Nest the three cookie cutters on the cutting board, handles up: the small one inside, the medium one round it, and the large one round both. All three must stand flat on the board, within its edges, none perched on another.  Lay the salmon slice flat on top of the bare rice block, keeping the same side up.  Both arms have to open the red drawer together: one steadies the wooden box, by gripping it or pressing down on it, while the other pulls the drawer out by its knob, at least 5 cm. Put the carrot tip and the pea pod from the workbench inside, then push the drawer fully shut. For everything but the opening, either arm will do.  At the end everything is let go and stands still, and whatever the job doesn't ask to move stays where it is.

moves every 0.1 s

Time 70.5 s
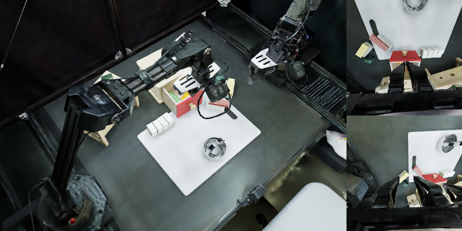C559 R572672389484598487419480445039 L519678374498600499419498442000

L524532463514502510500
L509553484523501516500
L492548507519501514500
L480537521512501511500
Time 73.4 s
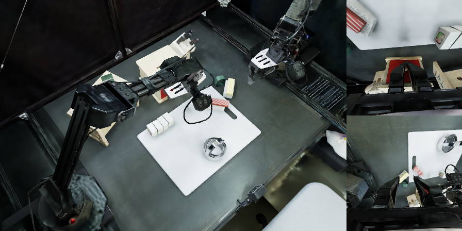C559 R572672389484598487419480445039 L505695393482596523419499441000

hold
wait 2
L506487487500500500540
L513473474500500500540
L514454458500501500534
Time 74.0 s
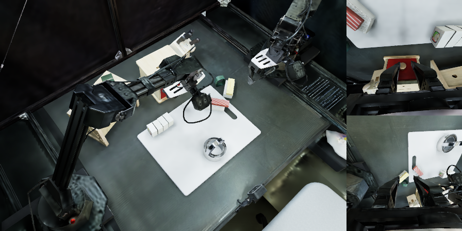C559 R572672389484598487419480445039 L503691391480595522421497439035

L515439445501503499514
L515435437501504498500
L511436436500503498500
L509458454
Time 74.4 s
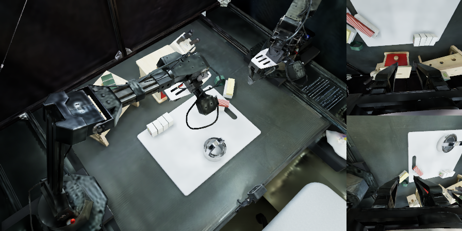C559 R572672389484598487419480445039 L504671375480595524420498440044

L508479472
L508495484
L509497487
L509497487
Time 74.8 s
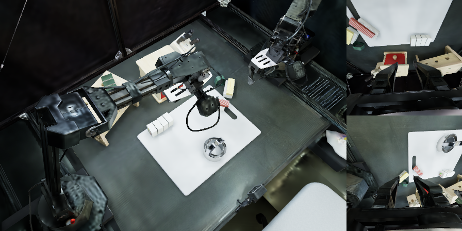C559 R572672389484598487419480445039 L504668371481595523420498440044

L508497489
L506499492
L503500496
hold
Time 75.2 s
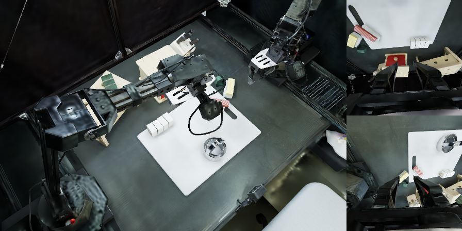C559 R572672389484598487419480445039 L506668369482596523419498442044

hold
hold
hold
hold
